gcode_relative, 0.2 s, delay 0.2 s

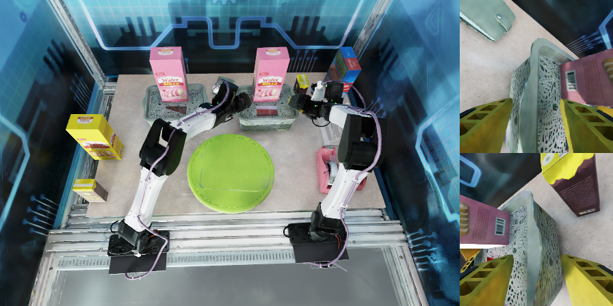R 497 -301 94, 64 49 -59, -1 -76 -65, 60. L 515 -76 94, 64 -49 -59, 1 -77 64, 61. Camera -173 33 931, 48 -5 -87, -7 -100 2

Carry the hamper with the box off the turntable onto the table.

T1 G91 G1 X0.1 Y0.4 Z-0.5 A0.0 B0.0 C0.0 S61.4
T2 G91 G1 X-0.1 Y0.3 Z-0.4 A0.0 B0.0 C0.0 S61.4
